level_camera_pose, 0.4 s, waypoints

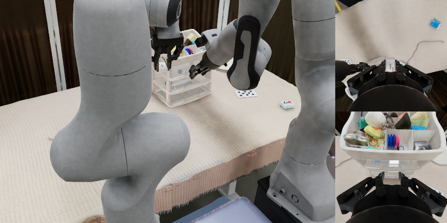R 119 592 1114, -34 77 54, 84 -1 54, 46. L -17 494 987, -4 98 19, -98 0 -19, 28. Camera 734, 0 57 82, 100 0 0
R530648528466577554584499554046 L496624497496598519402500481028

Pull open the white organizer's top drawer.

R527648532466577554584500554046 L496624497496598519402500481000
